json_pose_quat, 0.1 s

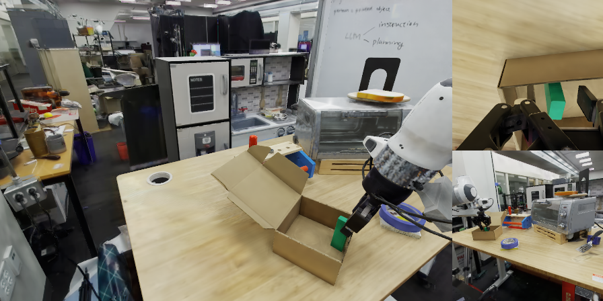R 453 180 87, 25 5 -97, -24 97 -1, 48. Camera 266 634 475, 76 -47 -44, -52 -85 0
{"arm": {"position": [0.453, 0.180, 0.087], "rotation": [0.128, -0.119, 0.984, 0.011], "gripper": 0.048}}

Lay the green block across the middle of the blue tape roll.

{"arm": {"position": [0.461, 0.183, 0.083], "rotation": [0.130, -0.113, 0.985, 0.015]}}
